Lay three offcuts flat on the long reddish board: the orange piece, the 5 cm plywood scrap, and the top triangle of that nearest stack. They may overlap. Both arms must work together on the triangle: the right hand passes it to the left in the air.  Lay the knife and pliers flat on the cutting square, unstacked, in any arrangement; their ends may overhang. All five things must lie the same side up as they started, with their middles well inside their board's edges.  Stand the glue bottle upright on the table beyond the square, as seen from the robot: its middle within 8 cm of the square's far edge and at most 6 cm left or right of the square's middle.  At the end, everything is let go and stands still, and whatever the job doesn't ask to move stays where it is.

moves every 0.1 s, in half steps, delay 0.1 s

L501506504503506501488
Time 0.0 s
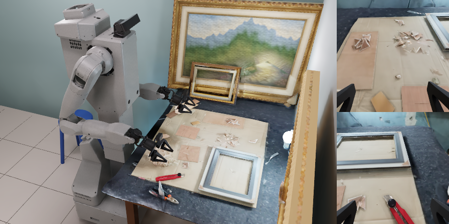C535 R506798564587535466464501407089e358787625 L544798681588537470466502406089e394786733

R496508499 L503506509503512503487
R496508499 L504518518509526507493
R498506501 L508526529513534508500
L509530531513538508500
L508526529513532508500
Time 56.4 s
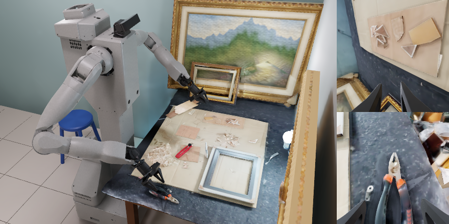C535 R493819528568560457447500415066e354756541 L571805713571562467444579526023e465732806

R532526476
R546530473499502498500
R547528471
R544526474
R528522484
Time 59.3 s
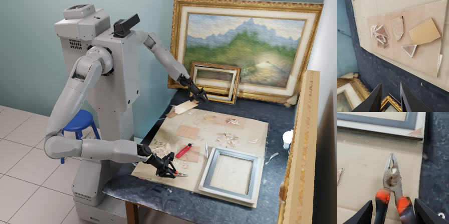C535 R515819558577564500499502400050e369760537 L571805713571562467444579526023e465732806

R560464561497466492490
R558464562497466492490e553516500
R542474547498474494490e537514504
R549474572502470493490
R537480561501474496490
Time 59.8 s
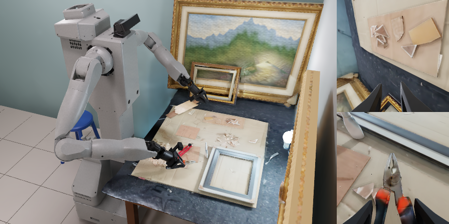C535 R525817573575563522527501404050e381762535 L571805713571562467444579526023e465732806

R549474565500468494490
R543470550500474494490
R554468563500470494490
R546470552500476494490
R552468568502468493490
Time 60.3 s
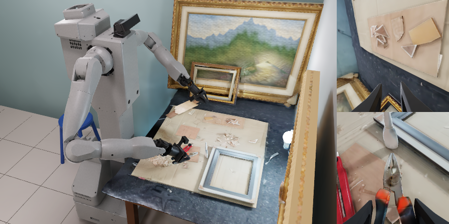C535 R533817588567563539550501413050e393765536 L571805713571562467444579526023e465732806

R539474561502472493490
R553476570499466492490
R561482587500460494490
R559504581502464493490e589522536
R553524566502474493490e572528542
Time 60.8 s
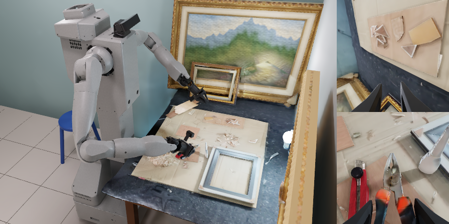C535 R540819605552563557573501432050e408767539 L571805713571562467444579526023e465732806

R531538538502486495490
R510544517501494497490
R501536504
R504522499
R505506502
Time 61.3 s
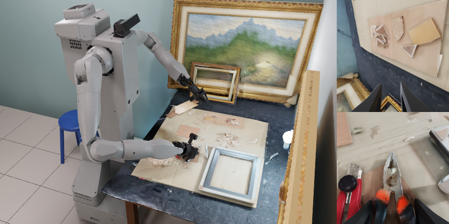C535 R543829609550562560577501436049e415772545 L571805713571562467444579526023e465732806

R504506505501498497483
R502504506502500499514
R501500504499500498514
R501500502499500498512
R499496503
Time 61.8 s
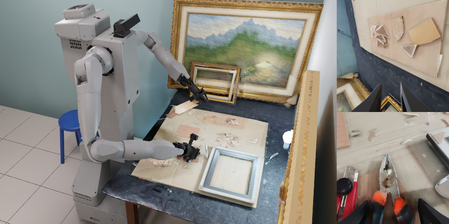C535 R545829609551561561577500436059e415772545 L571805713571562467444579526023e465732806

R499498504
R499496504
R501496502
hold
R498484501
R497472497
R491444493
R488422483
R479420465
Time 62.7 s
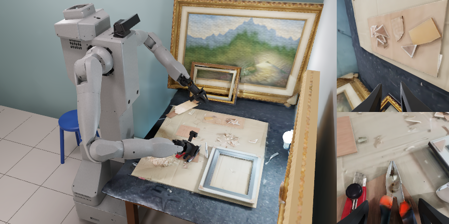C535 R543821610551560562577500436060e414770542 L571805713571562467444579526023e465732806

R469430456
R462456452
R462472454
R469490467
R471498478
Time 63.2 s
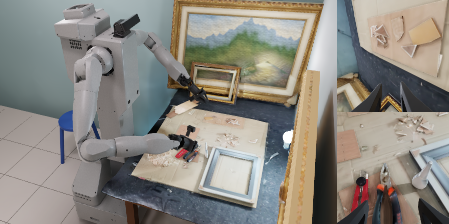C535 R539807599553560560576498435060e408763534 L571805713571562467444579526023e465732806

R482500492
R492498501e491504503
R497500503e496508506
R496502506
R496502506
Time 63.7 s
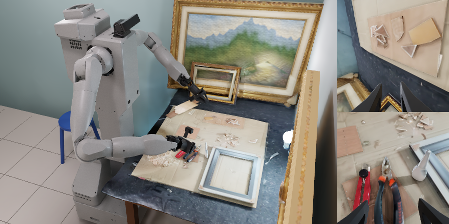C535 R537807597552560560576499436060e405762533 L571805713571562467444579526023e465732806

R497502503
hold
hold
hold
hold
